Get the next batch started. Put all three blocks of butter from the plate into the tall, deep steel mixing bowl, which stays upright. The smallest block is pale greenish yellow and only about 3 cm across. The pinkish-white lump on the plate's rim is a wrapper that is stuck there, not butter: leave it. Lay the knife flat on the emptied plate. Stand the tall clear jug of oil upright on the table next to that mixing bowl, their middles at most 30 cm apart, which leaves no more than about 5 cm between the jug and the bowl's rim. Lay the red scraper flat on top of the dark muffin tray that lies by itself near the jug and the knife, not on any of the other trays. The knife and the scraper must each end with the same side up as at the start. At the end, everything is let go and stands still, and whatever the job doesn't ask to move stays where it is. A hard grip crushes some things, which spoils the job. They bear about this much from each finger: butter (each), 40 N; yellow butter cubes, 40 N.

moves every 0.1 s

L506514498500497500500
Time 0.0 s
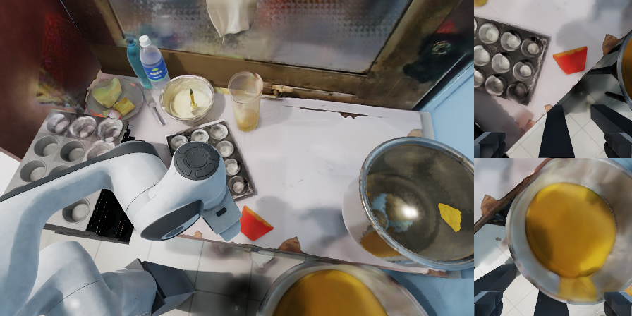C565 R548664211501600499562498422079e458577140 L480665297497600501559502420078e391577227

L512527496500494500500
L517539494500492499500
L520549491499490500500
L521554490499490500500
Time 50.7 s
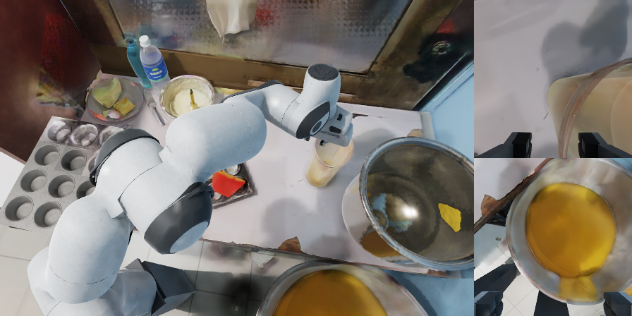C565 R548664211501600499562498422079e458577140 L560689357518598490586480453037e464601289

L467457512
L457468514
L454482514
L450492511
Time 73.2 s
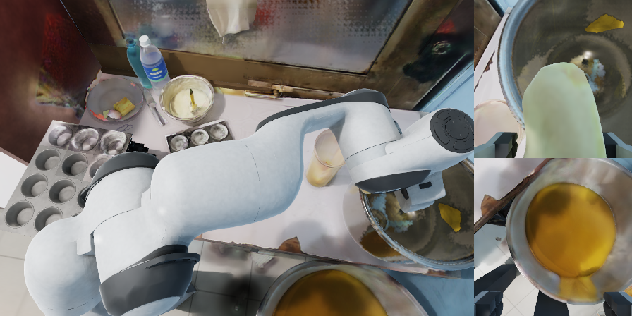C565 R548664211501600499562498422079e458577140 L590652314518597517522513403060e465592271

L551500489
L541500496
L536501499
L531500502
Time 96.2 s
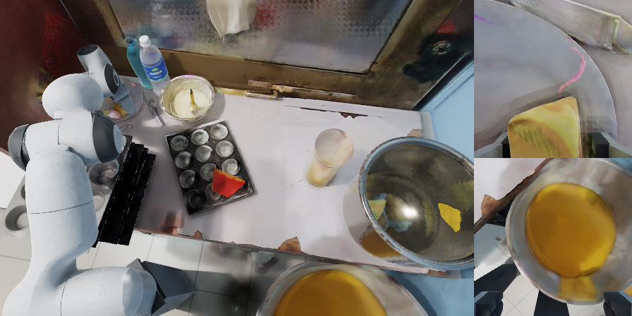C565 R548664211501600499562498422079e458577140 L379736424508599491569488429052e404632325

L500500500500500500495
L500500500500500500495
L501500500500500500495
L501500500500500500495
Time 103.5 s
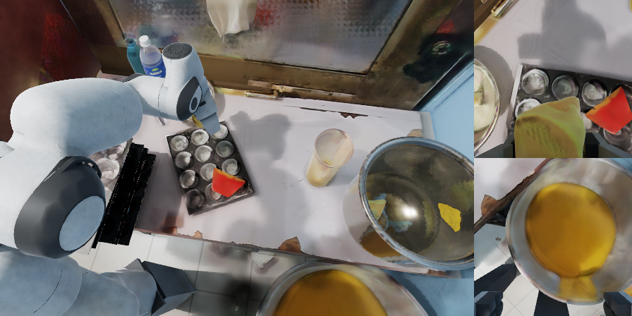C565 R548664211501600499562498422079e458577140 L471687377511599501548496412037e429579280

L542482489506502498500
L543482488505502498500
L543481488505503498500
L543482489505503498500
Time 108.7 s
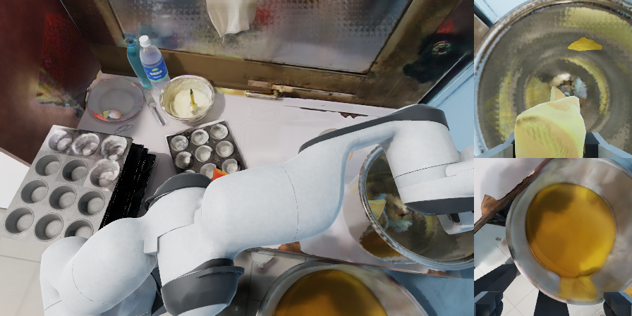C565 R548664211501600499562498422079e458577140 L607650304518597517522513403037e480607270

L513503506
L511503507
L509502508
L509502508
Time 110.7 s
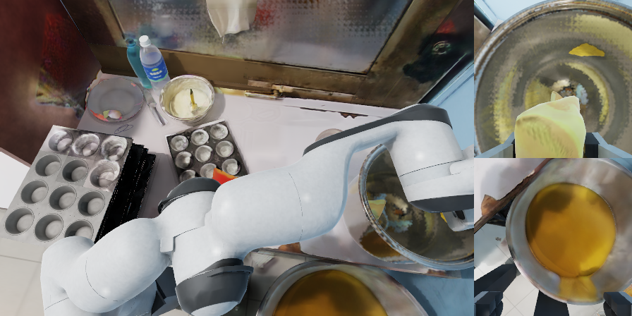C565 R548664211501600499562498422079e458577140 L611652305519597517524512404037e484613270

hold
L499498500
L499497500
L499497500
L499498500
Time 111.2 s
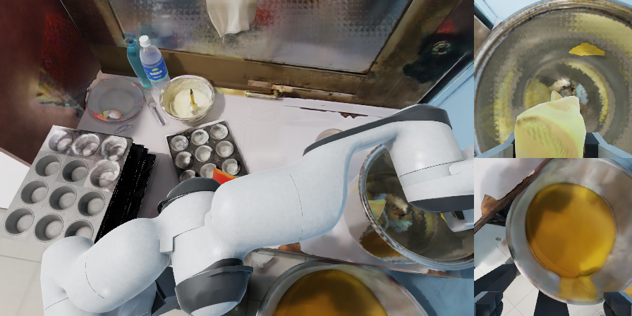C565 R548664211501600499562498422079e458577140 L610652305519597517524512404037e484613270

L500498500
L500499500
hold
hold
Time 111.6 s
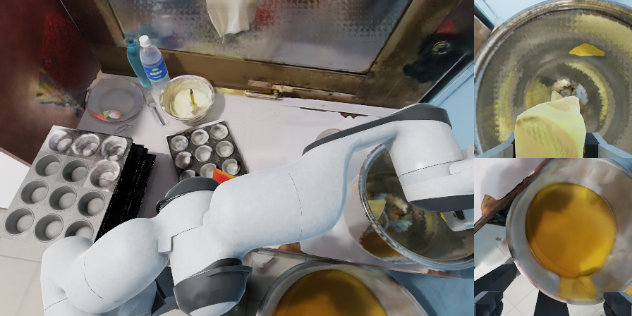C565 R548664211501600499562498422079e458577140 L610651305519597517524512404037e483612270

hold
L501514501500500501500
L501527502
L501539503500500503500
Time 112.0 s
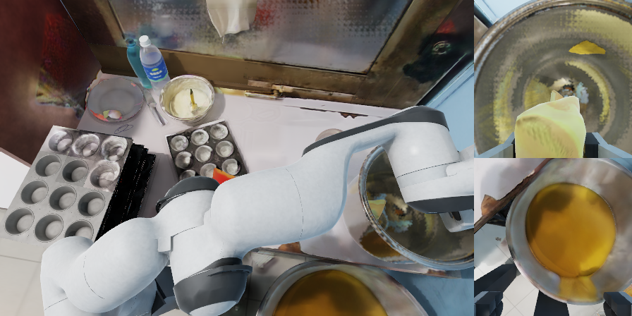C565 R548664211501600499562498422079e458577140 L610655305518597517523512404037e483612270

L502546504500499503500
L503548505501499503500
L505548505501499503500
L505548504501499503500
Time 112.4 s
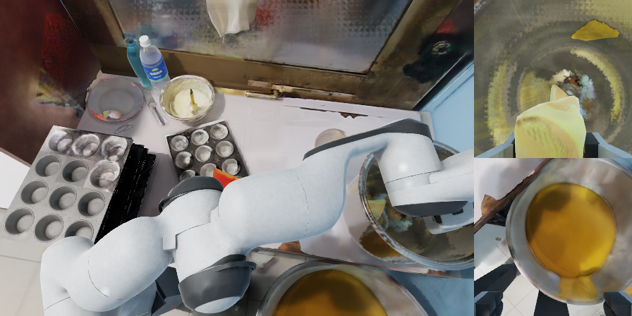C565 R548664211501600499562498422079e458577140 L609666306515597517522513403037e484614271

L506547504501498502500
L507547504501498502500
L508547503501498502500
L509547503501497502500
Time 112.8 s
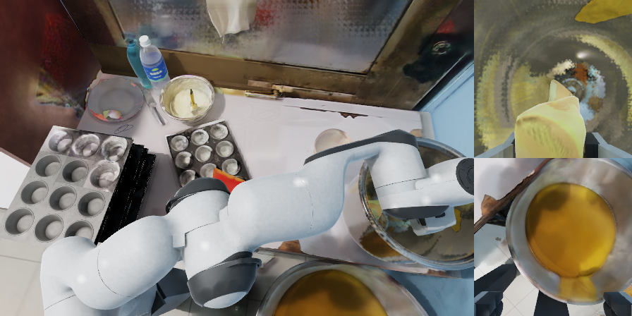C565 R548664211501600499562498422079e458577140 L609681308511598517521514403037e487620272

L510547502501497501500
L510547501500497502500
L509546500500497502500
L505541498498498505500
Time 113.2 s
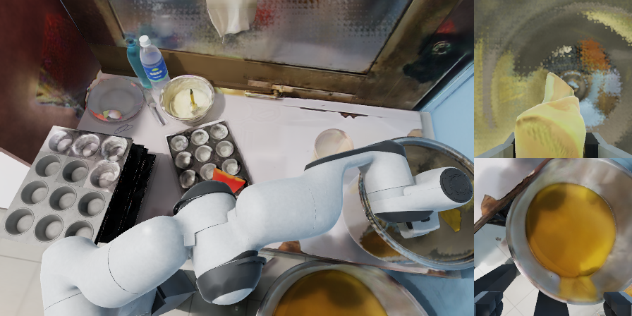C565 R548664211501600499562498422079e458577140 L608695308507599515521514403037e489626273

L501535496497498507500
L499528495496498508500
L501518495496498506500
L500513495496499506500
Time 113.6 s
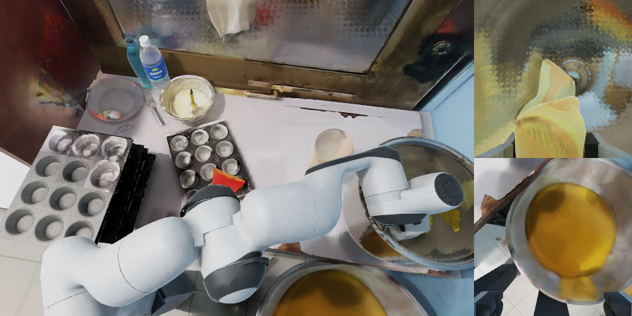C565 R548664211501600499562498422079e458577140 L606703307500599513521513403037e491631273

L500511494495499506500
L499510493494500506500
L499511493494500505500e507528496
L499511493494500504500
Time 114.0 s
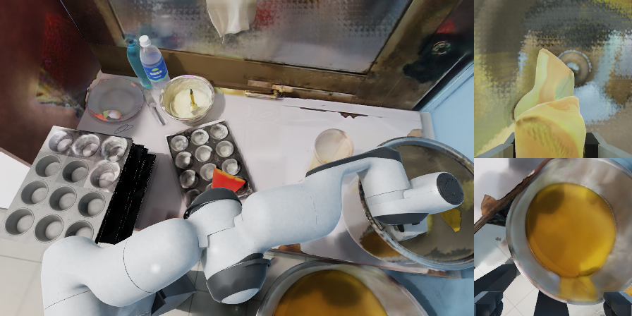C565 R548664211501600499562498422079e458577140 L604705306494599510521511403037e492635273

L499511493494500504500
L499510493495500505500
L499509494495500504500
L502507494496500503500e506525495
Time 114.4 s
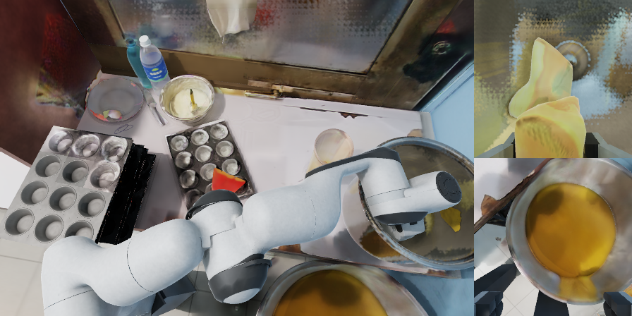C565 R548664211501600499562498422079e458577140 L602707305489599507521509403037e492637273

L503506495497500501500
L504504496e504519496
L504503496
L504503496
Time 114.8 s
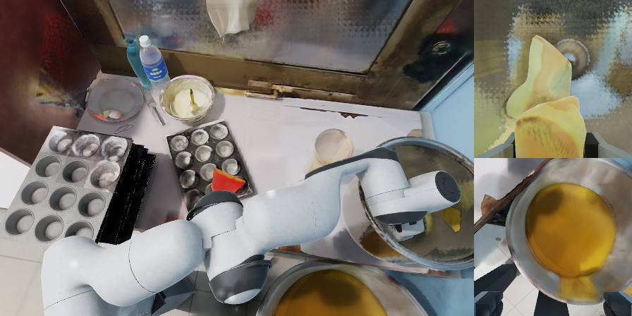C565 R548664211501600499562498422079e458577140 L602708305489599506521509403037e493638272

L504503496
L505501497
L507496500
L507491502
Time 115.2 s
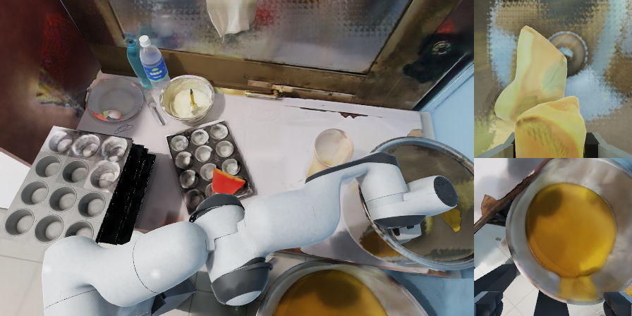C565 R548664211501600499562498422079e458577140 L602711303486599505520508402037e493641272

L507488504
L505488504
L502492503
L501497501
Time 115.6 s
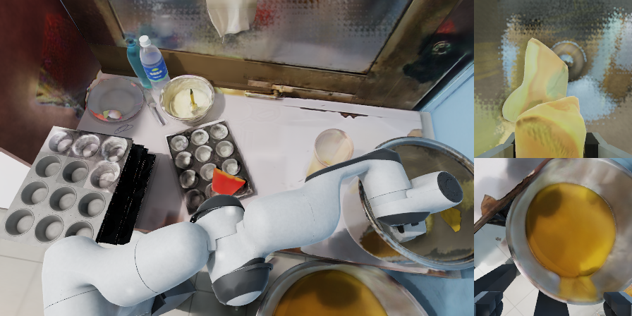C565 R548664211501600499562498422079e458577140 L603708304489599505520508402037e494643271

hold
L499503499
L499503500
hold
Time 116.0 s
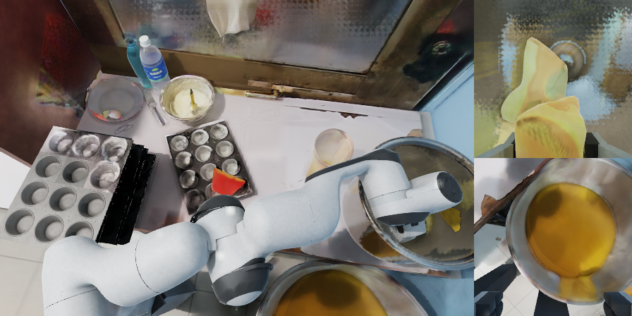C565 R548664211501600499562498422079e458577140 L603709304489599505520507402037e494643271

hold
hold
hold
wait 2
L500499500500501500518
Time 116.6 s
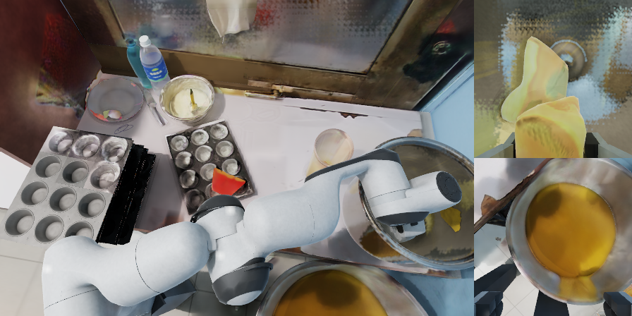C565 R548664211501600499562498422079e458577140 L603709304489599505520507402039e494643272

L500499500500501500518
L500499500500500500513
hold
hold
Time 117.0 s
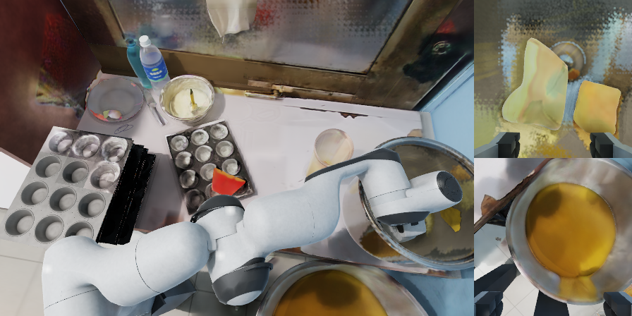C565 R548664211501600499562498422079e458577140 L604708304489599505520507402055e494643272

hold
hold
hold
L510489505505500494500
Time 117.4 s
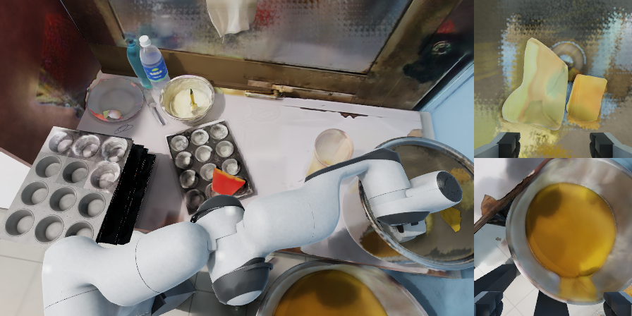C565 R548664211501600499562498422079e458577140 L604708304489599505520507402055e493642272

L520478510509499487500
L524460513512499482500
L521446513513498482500
L507434508511498488500
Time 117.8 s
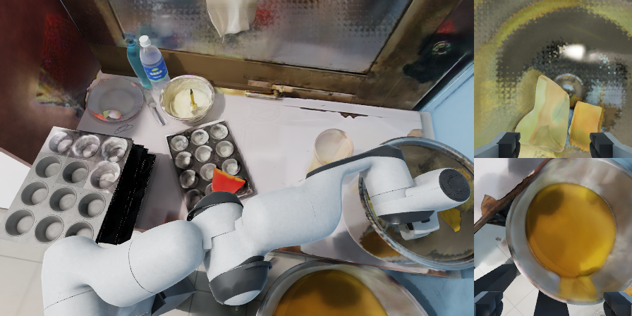C565 R548664211501600499562498422079e458577140 L612700307506599511521510403055e493638272

L496428503508498493500
L489426499505498495500
L487427497504498496500
L482430498502498496500
